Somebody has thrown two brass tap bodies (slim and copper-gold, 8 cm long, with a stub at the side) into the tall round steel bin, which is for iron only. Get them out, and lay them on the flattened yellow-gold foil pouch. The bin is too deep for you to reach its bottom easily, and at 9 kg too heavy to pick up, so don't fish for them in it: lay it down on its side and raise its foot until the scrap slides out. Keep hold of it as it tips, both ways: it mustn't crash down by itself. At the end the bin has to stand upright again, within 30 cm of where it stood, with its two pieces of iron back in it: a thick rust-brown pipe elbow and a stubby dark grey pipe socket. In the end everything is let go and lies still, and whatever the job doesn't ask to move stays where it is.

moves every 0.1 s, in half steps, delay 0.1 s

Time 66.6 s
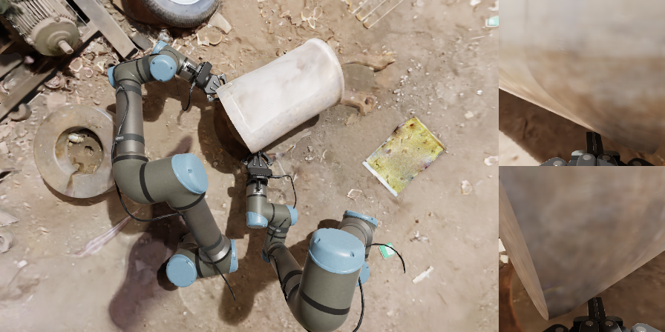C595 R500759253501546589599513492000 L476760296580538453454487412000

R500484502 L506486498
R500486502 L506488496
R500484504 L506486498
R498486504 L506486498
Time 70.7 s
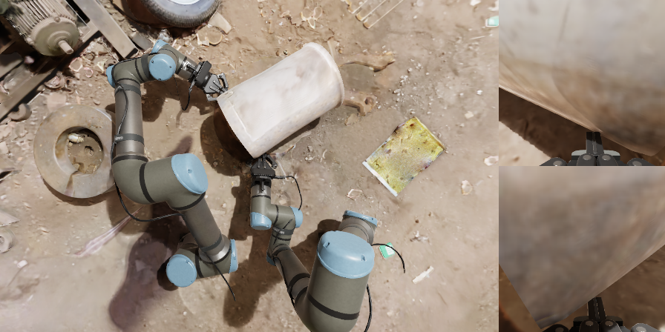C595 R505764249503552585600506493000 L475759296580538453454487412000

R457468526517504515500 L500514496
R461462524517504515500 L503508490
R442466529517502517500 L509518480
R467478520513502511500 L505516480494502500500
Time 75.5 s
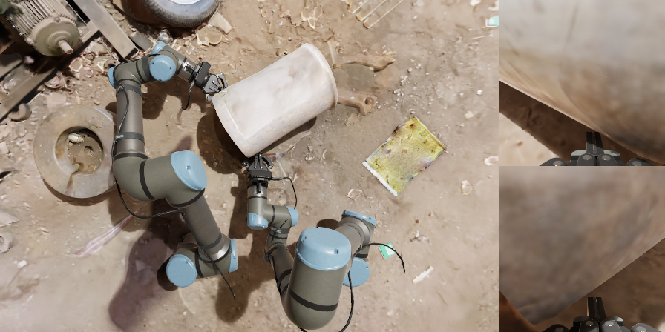C595 R500766250501547588599512492000 L474764297580538454455488412000

R496490506 L502498492
R494492506 L503500486
R498492504 L505498488
R494492506 L503498486
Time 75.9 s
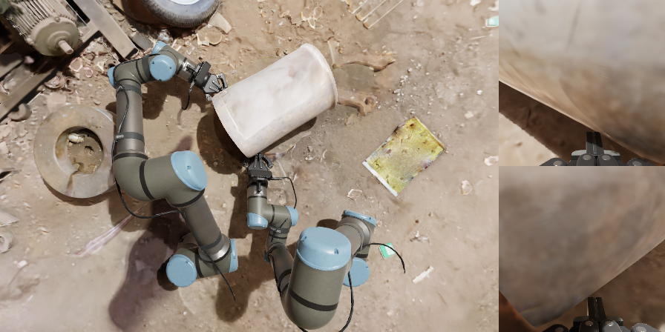C595 R500765250501547588599512492000 L474764297580538454455488412000

R498492504 L505498488
R494492506 L503498486
R496490506 L502496492
R496492506 L503498488
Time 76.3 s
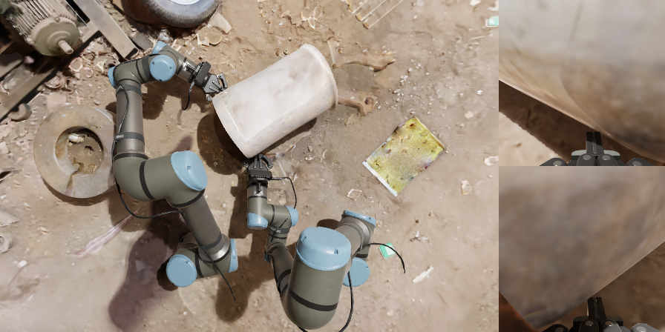C595 R500766250501547588599512492000 L474764297580538454455488412000

R496492504 L503496490
R494490506 L501498488
R494492506 L500498492
R494492506 L501498488
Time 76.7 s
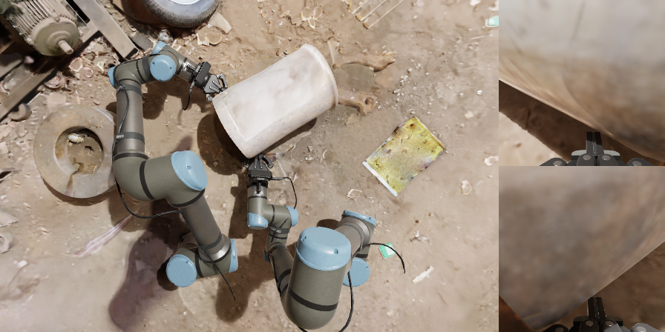C595 R500766250501547588599512492000 L474764297580538454455487412000

R494492506 L502496492
R492492506 L501496490
R496492504 L503496490
R492492506 L503496484
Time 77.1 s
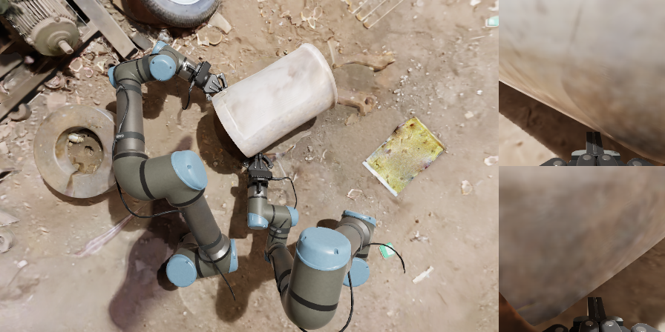C595 R500766250501547588599512492000 L474764297580538454455488412000

R498490506 L502496492
R494490508 L503498488
R498492504 L503498490
R494492508 L503496486
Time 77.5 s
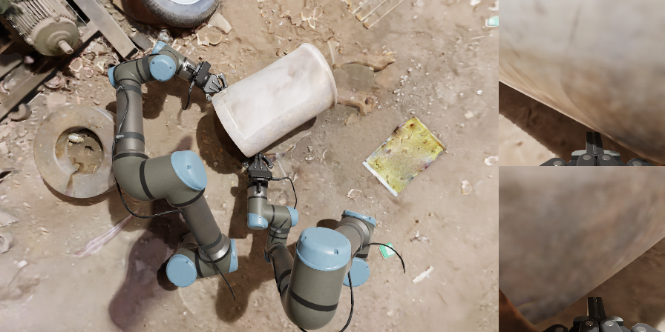C595 R500766250501548588599511492000 L474764297580538454455488412000

R498490506 L503498490
R494490508 L503498486
R496492506 L505498490
R494492506 L503498488
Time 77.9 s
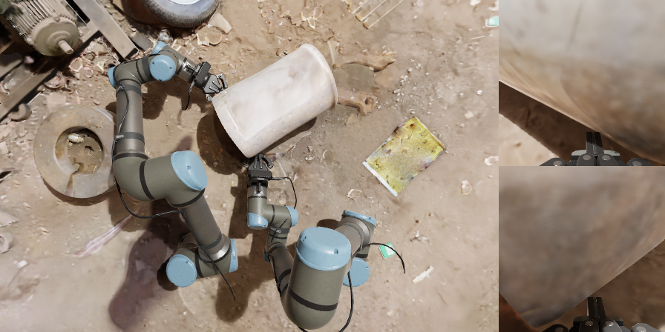C595 R500766250501547588599512492000 L474764297580538454455487412000

R496492504 L503496490
R494492506 L503498488
R498492504 L503498490
R492490508 L503500484
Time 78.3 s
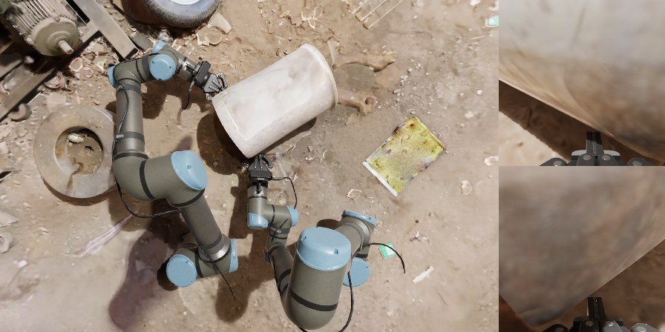C595 R500765250501547588599512492000 L474764297580538454455488412000

R498492504 L503498488
R492492506 L503496486
R492488506
R492490506 L502498494
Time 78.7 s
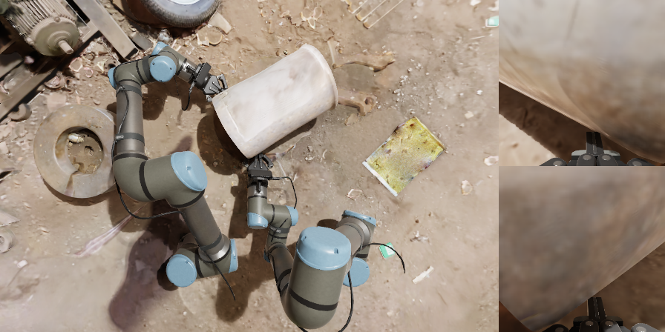C595 R500766250501547588599511492000 L474764296580538453454487412000

R494490506 L502496494
R496492504 L502494492
R492490506
R486488507 L502500496
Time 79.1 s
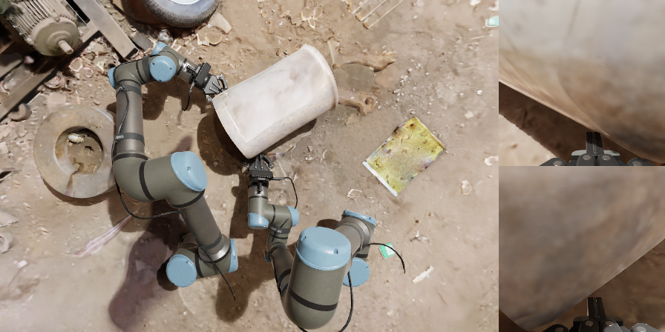C595 R501766250502547588599511492000 L474764296580538453454487412000

R492490506
R496492504 L504498494
R488490507 L504496494
R496494504 L504496492
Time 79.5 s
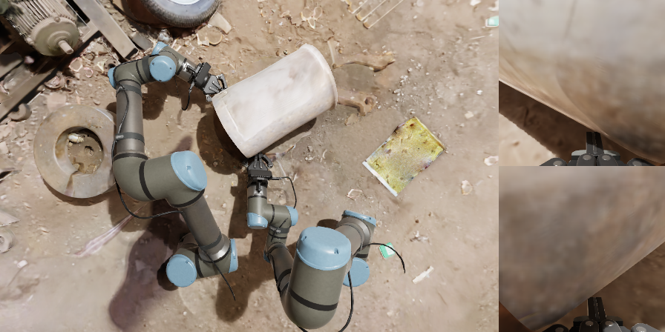C595 R500765250501547588599512492000 L474764297580538453455487412000

R492492506 L505496490
R496492502 L504496492
R492490506 L504500492
R494490506
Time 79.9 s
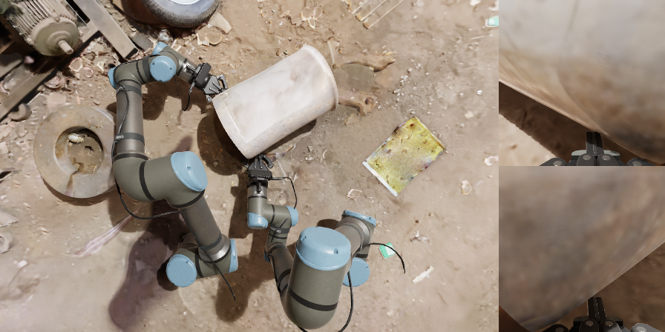C595 R501766250502547588599511492000 L474764297580538453454487412000

R490488507 L502496492
R490488507 L505494490
R498496502 L505494490
R494492506 L498508494
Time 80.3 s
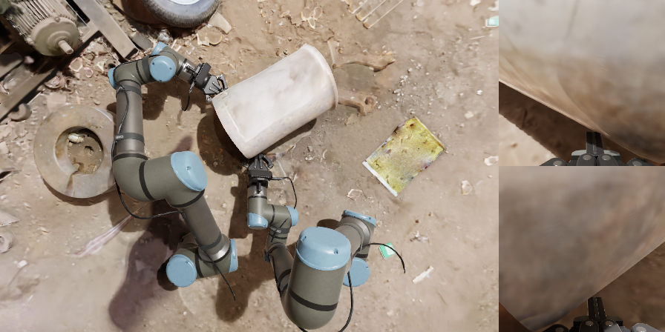C595 R500766250502547588599511492000 L474764296580538453454487412000

R494490506 L500500500500500500500
R492490506 L500500500
R496492504 L502494500
R492492506 L502486506
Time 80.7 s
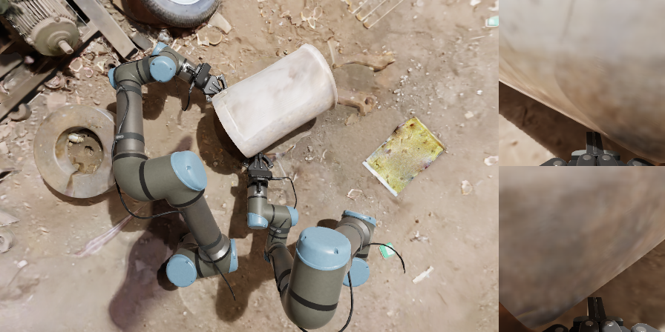C595 R500765250501547588599512492000 L474765296580538454455488412000

R498494504 L502488506
R492492506 L501486514
R496492504 L503482512
R492490506 L505476516
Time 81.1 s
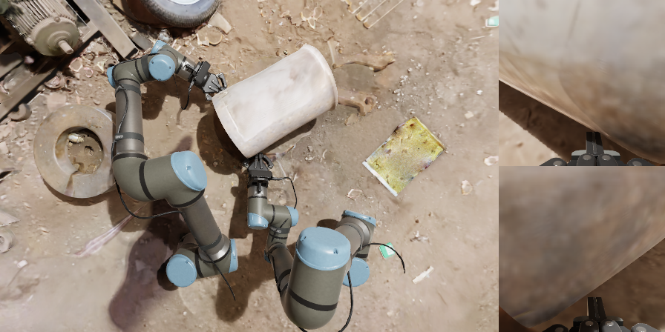C595 R500766250501547588599512492000 L473763298580539454455488412000

R498494502 L507478514
R494492504 L509464522
R498496502 L508456530
L510446535
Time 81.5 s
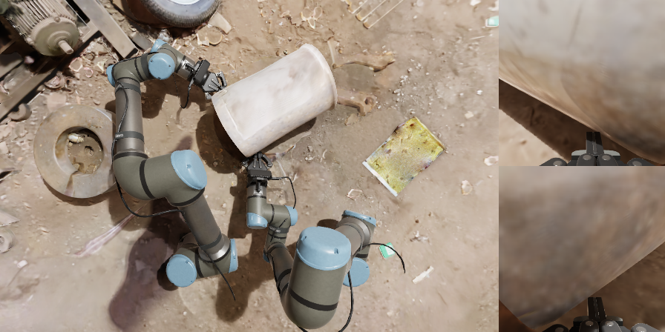C595 R499764250501547588599513492000 L473762300580539454455488412000

L512446531
L514434541
L516436537
hold
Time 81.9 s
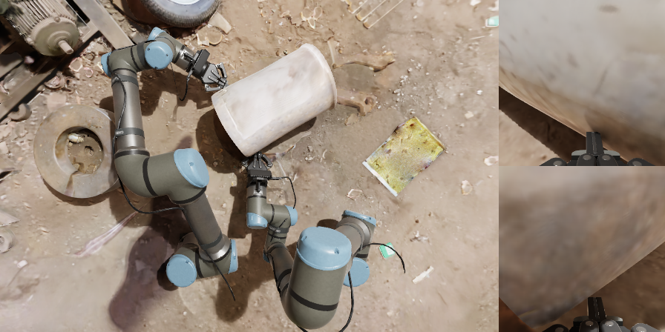C595 R499764251501547588599513492000 L475754305580538453454487412000

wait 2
L500504502
R500502498 L498504502
hold
R502504498 L498502504
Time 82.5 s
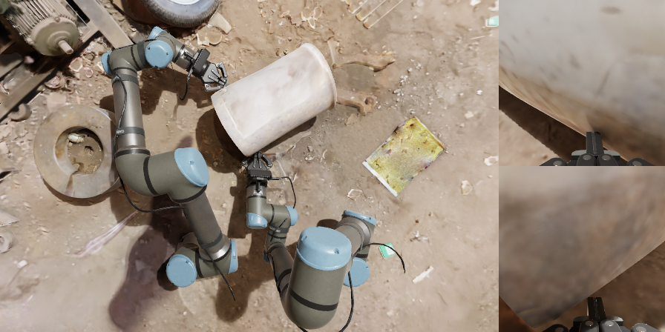C595 R499764251501546589599513492000 L475755305580538453454487412000

R502504496 L498502504
R502504496 L496502506
L498502502
hold
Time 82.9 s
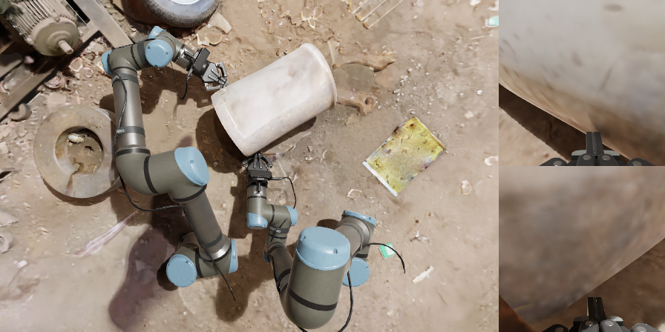C595 R500765250501547589599513492000 L474755306580538453454487412000

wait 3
R498500500 L496506502
R498502500 L494512502
R496502502502502502500 L492520498
R496504502 L494524492498500500500
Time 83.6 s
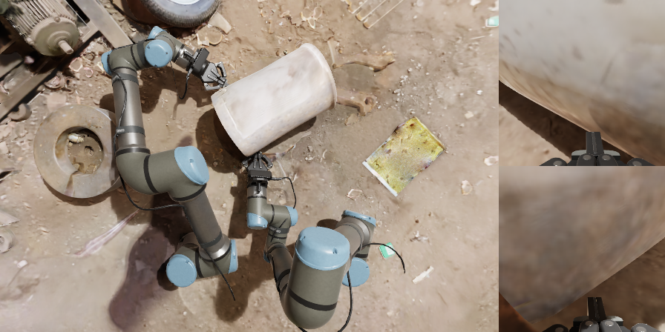C595 R500765250501546589599513492000 L474757306580538453454487412000

R494504502 L495528486
R494504502 L495526484
R494504502 L495528484
R494504504502500502500 L497522486
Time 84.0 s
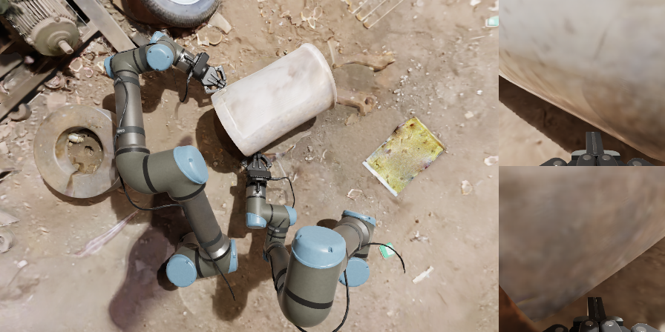C595 R499766250501546589599514491000 L473762303580537453454486412000

R496502502 L498512492
R496502502 L499508490
R496502502 L499508488
R496502502502502500500 L499510486
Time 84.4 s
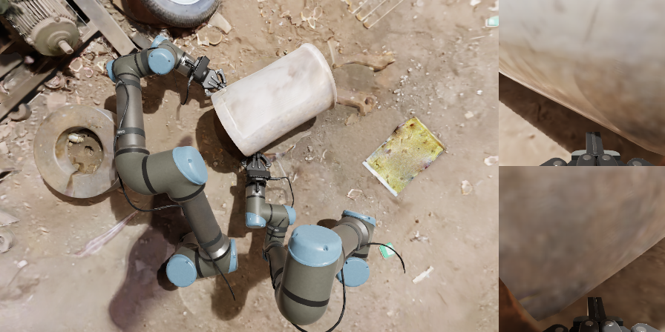C595 R498767251501545589599514491000 L473764301580537453454486412000

L499508488500502500500
R498502502 L499508488
R496502502 L499508488
R496502502 L501508488
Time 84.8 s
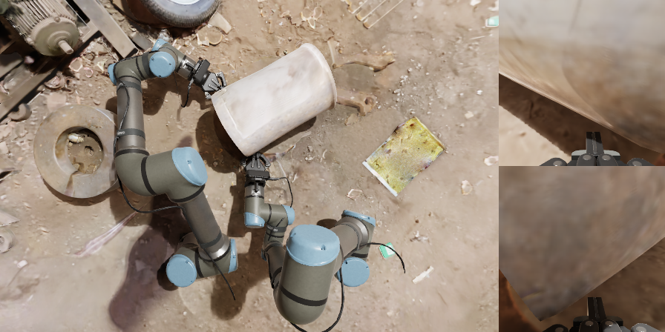C595 R498767251502544590599514491000 L473767299579537452454486413000

L500504492
R498502502500500502500 L500502492
L498502494
L498502494
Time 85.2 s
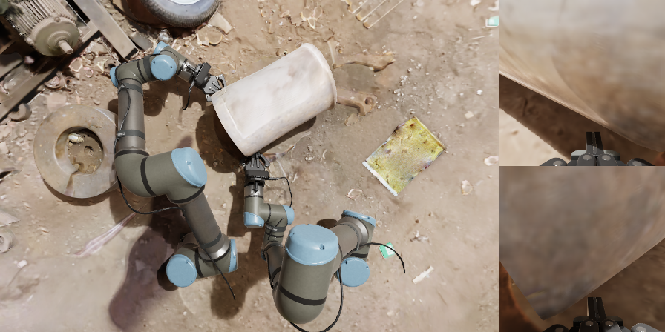C595 R497767251502544590598515491000 L473768297579537452454486413000

L498502496
R498502502 L500502494
hold
L498500496
